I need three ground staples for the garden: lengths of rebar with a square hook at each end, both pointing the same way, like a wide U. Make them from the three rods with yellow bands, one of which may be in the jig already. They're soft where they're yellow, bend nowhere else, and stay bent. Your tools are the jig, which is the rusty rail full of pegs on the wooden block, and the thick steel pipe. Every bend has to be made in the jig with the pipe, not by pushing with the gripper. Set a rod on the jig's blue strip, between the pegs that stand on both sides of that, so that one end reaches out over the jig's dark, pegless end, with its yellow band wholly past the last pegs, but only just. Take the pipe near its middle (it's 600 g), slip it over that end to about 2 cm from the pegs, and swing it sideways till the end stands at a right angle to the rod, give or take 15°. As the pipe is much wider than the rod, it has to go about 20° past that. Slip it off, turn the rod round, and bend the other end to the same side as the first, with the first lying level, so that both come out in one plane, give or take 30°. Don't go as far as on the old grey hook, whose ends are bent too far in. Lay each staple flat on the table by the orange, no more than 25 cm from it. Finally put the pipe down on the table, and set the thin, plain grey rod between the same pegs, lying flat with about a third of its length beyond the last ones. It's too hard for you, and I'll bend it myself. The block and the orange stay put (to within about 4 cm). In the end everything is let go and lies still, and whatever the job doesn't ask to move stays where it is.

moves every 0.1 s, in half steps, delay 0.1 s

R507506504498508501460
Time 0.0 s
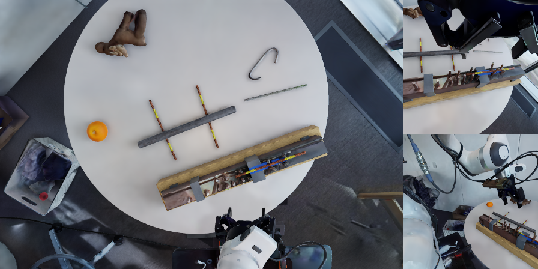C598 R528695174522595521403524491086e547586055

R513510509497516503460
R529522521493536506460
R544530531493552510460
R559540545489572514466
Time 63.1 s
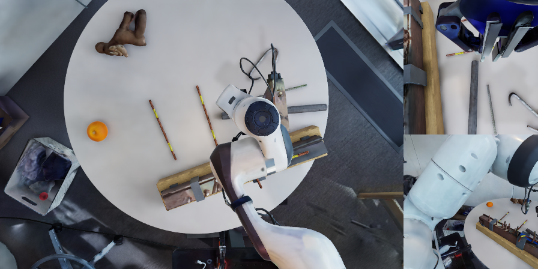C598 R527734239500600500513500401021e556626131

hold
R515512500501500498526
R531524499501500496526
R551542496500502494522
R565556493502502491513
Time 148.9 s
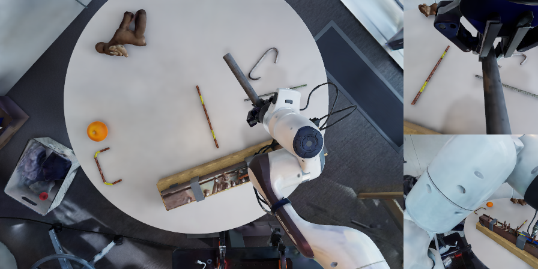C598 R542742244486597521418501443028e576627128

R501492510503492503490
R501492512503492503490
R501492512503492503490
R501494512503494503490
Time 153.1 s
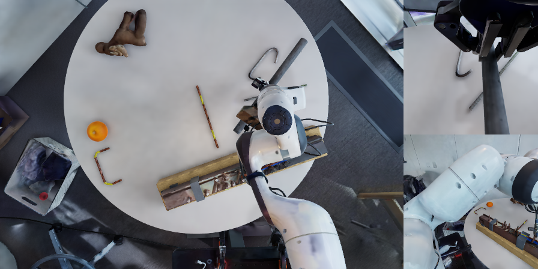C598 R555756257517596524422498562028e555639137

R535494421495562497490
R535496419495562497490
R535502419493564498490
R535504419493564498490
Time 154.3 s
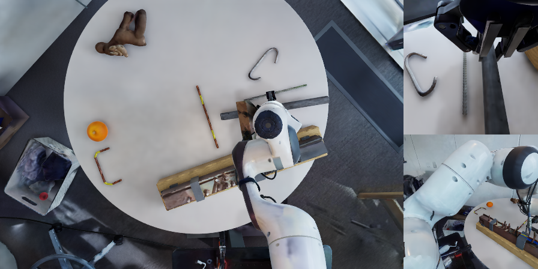C598 R561765239527596507483498598028e547637136

R517528478495508497490
R516522485497508497490
R517520489497506497490
R516520491499506496490
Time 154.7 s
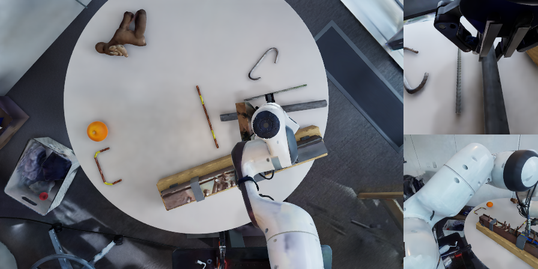C598 R561769237527596505484500599028e547639137

R517520493499506496490
R517520493499506496490
R517514495499506496490
R517508495499506496490
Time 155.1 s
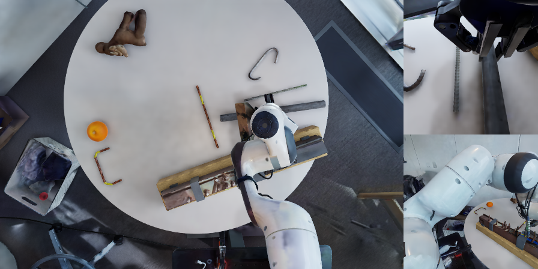C598 R561772237527596505484499599028e547640137

R517504495499506496490
R517502495499506496490
R517502495499506496490
R519502492497506497490
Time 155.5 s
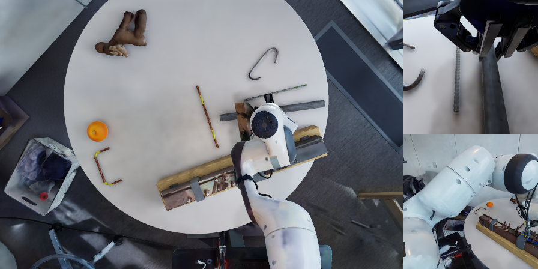C598 R562772237528596505484499599028e547640137

R515502494498506499490
R510502493
R505500494
R501498496
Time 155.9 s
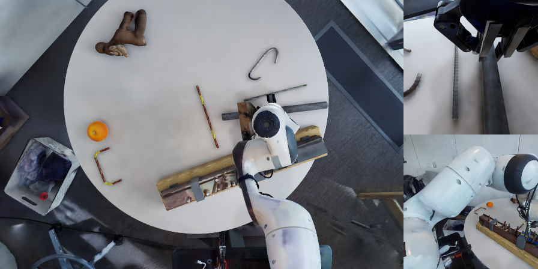C598 R563773237528596504486499599028e547641138

R499498496
hold
hold
hold
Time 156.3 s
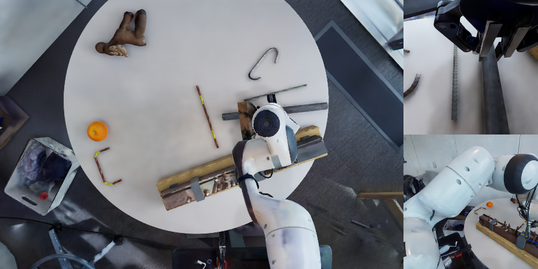C598 R563772237528596504487500599028e547641138

hold
R500500500500500500517
R500500500500500500517
R500500500500500500517
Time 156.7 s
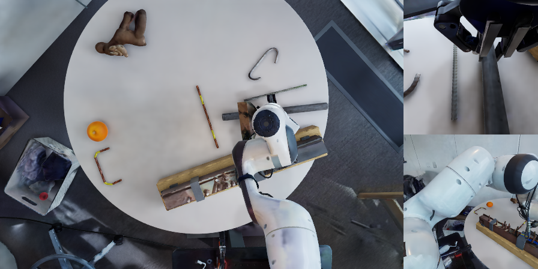C598 R563772237528596504487500599039e547641138

R501504496500500500510
R501508489
R500510487
R500510487
R501508489
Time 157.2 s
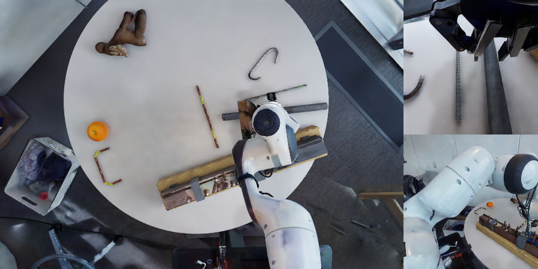C598 R563772237528596504487500599045e547641138

R500506494
hold
hold
R499480502
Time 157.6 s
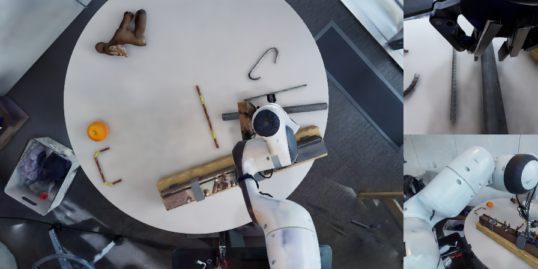C598 R563772236529596503487501599045e547640137

R499460502
R499416502
R499380496500498500500
R501350481496492507500
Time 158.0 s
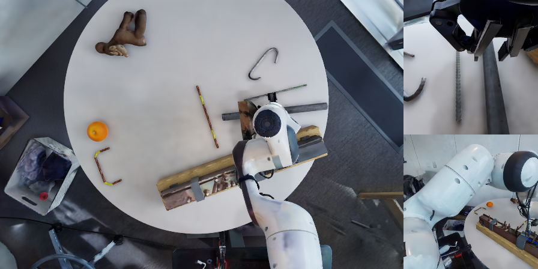C598 R563765238528596505488498599045e547636135

R501332466494486514500
R500332435490480524500
R501338412489474533500
R503356391487472535500
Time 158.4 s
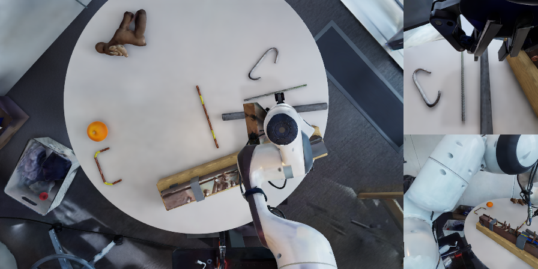C598 R564742235521598505482499598045e551621127

R504370380489472533500
R502392387489474528500
R497408399490476524500
R495432420493482519500
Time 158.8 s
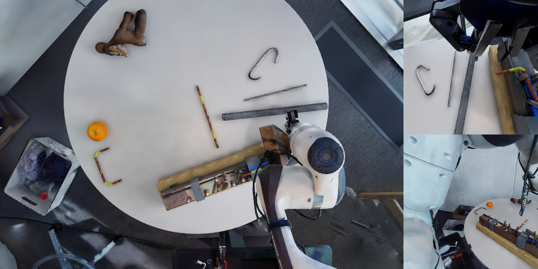C598 R565724221506600502472500596045e557606114

R495448441494484514500
R495470462497488511500
R496482478498492507500
R497490488497494505500
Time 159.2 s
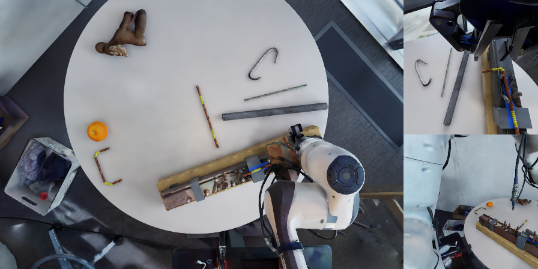C598 R565719215502600500468500595045e558601108

R498492494497494505500
R499490496499494504500
R499490498499494504500
R501490498
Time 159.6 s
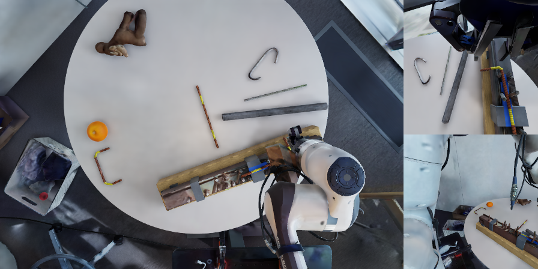C598 R565719214501600500466500594045e558600107

R501492498
R500494500
hold
hold
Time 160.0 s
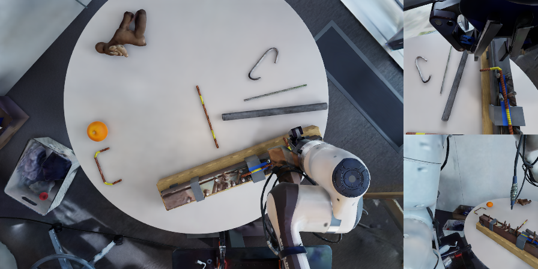C598 R565718214500600500465500594045e559600106

hold
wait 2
R485506486500500500477
R470510469500498500477
R452514450500498500481
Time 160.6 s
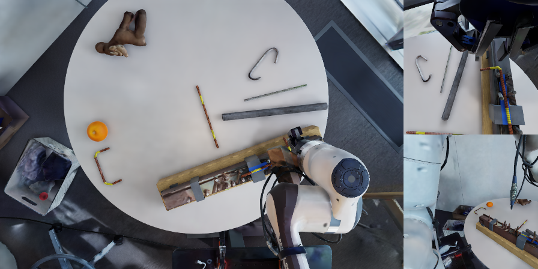C598 R563719212499600498464501593026e558599105

R441516434502498499491
R435516429504498499500
R450510444
R453518445506502498500
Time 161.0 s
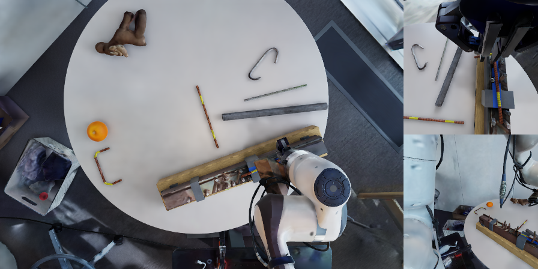C598 R554722203499600497460502592022e556597101

R453526445506502498500
R445536439506500498500
R455530453506502498500
R458536458508502498500
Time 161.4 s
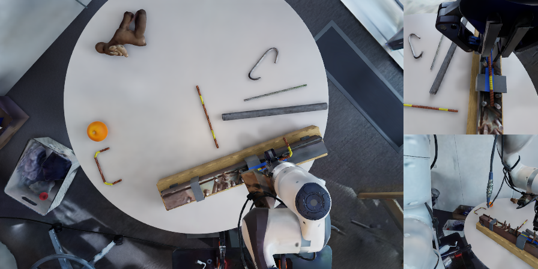C598 R548726195499600496459503591022e555595099

R467538466508502498500
R470540467508502498500
R476534474506502498500
R483532486505504496500
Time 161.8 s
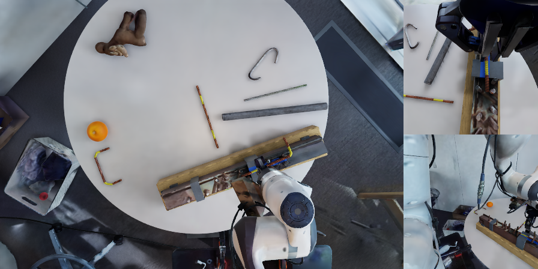C598 R543733189498600497457502590022e554595098

R489530497505504496500
R493530504505504496500
R496528507505504496500
R497528511505504496500
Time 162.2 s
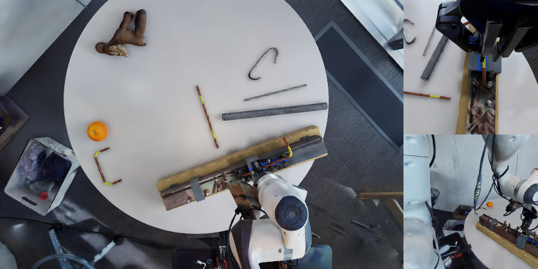C598 R542735188498600497458502591022e553595098

R497528511505504496500
R500530513505502496500
R500532513505502496500
R500528513505502496500
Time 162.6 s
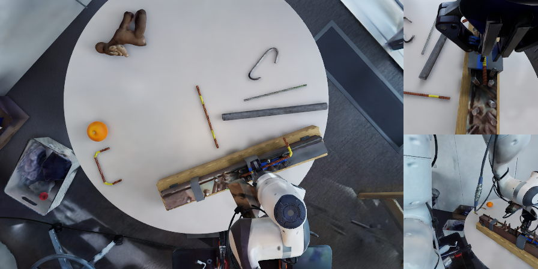C598 R542738188498600497458502591022e553596100

R500522513507502496500
R501516512507502494500
R501512512505502494500
R501510510505502494500
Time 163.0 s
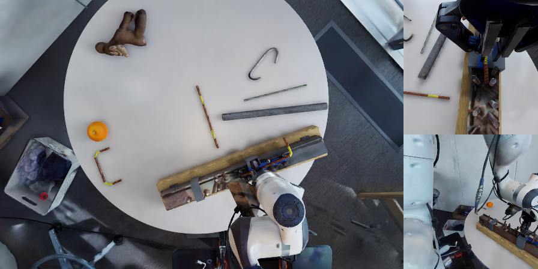C598 R542739188498600498458501591022e553596101

R501510510505502494500
R501510510505502496500
R502508506
R503504503
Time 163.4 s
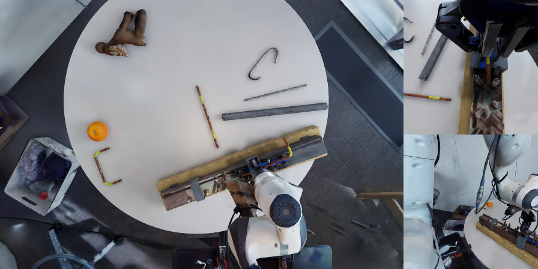C598 R541740189499600500459500591022e553597102

hold
hold
hold
hold
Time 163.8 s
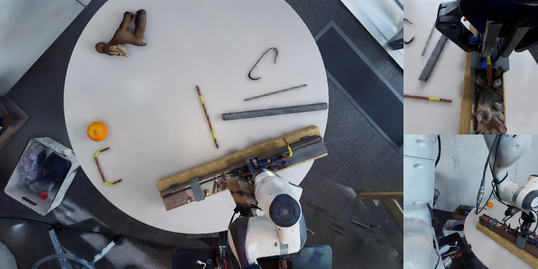C598 R542741189500600500459500591022e553597102

hold
R499498498500500500479
R499498498500500500479
R499498498500500500482
R499498498500500500492
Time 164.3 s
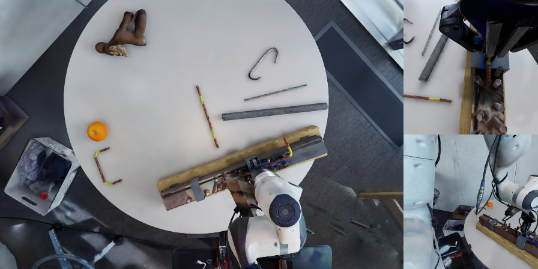C598 R542741189500600500459500591008e553597102

R500498500500500500493
R500498500500500500493
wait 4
R500496500500506500493
R501492502500512500493
R500478500500514500493
R501464498498512501493
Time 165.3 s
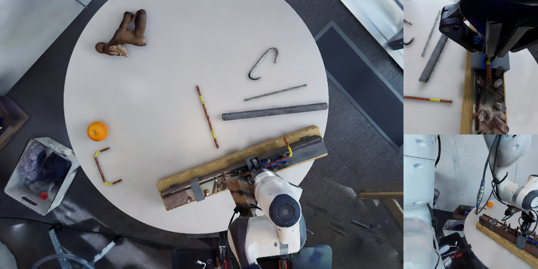C598 R542740189500600500462499593008e553596101

R501436498498508501493
R499414498
R498396501
R494388502
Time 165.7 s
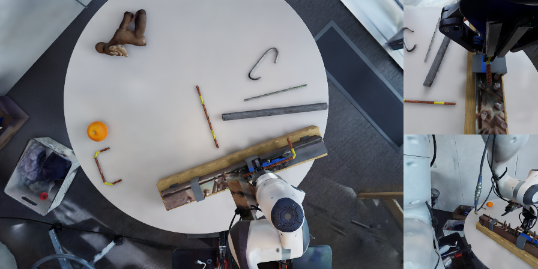C598 R543729190501600501465499594008e553594095

R492418500
R489452497
R488480495495500504493
R487496498495500504493
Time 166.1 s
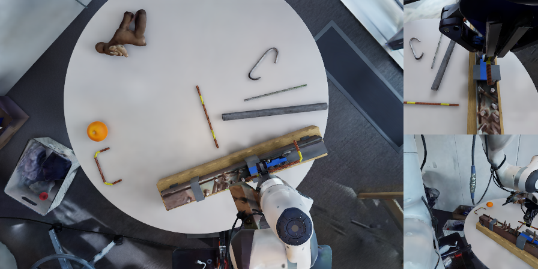C598 R543721191502600502465499594008e552591090

R489500497495500506493
R489500499495500506493
R490498501495500504493
R492498502
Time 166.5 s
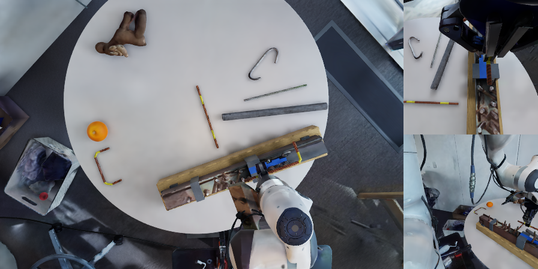C598 R542721190501600500466500594008e552591090

R495498506
R497502505
R501504504
R503506503
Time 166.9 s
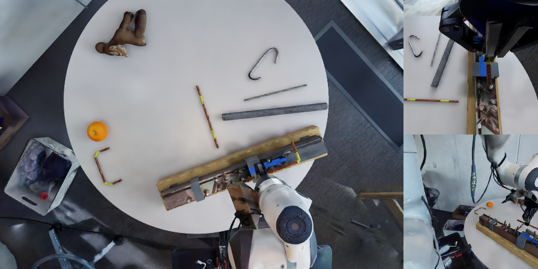C598 R541721190500600499465500594008e552591090

R503504503
R502502501
hold
hold
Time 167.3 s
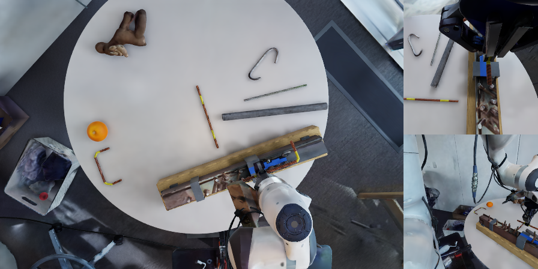C598 R541721190500600499465501594008e552591091

hold
hold
hold
hold
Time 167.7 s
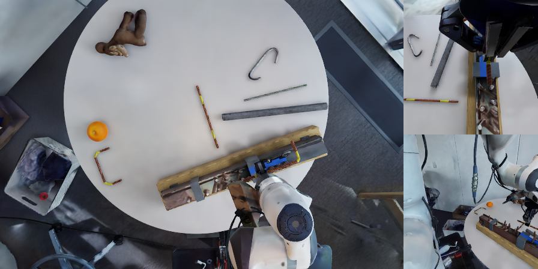C598 R541721190500600499465501594008e552591091

hold
R504498501502490501493
R507498502504480501493
R514498506507456504493
R520500511510438507493
R527500513513422509493
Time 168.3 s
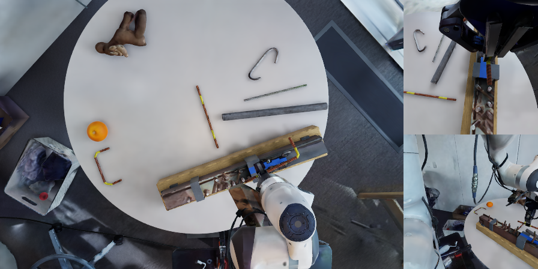C598 R543721191498600500448499586008e553591091

R533502513515412510493
R533504511516404512493
R533506511515400514493
R533508511513400515493
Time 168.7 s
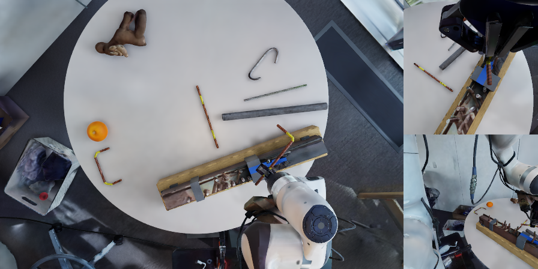C598 R548720193488599503412488546008e555592092

R531508514511400516493
R530508518506400515493
R529506521503398516493
R528506523501398516493
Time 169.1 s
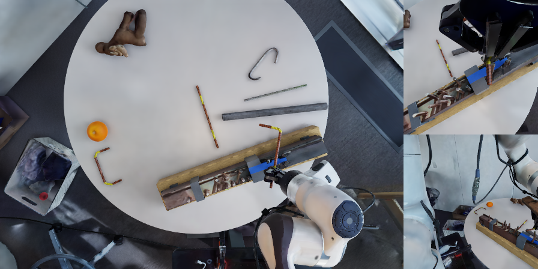C598 R554720194480598498402480495008e559593095

R528506525497398518493
R531508526495400518493
R533510528492400517493
R539512528491398513493
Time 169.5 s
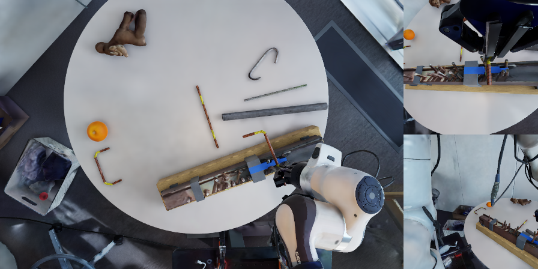C598 R557720196475595484421470447008e563598102

R541514527490398509493
R542516529487398506493
R544516529487398504493
R544518531486398502493
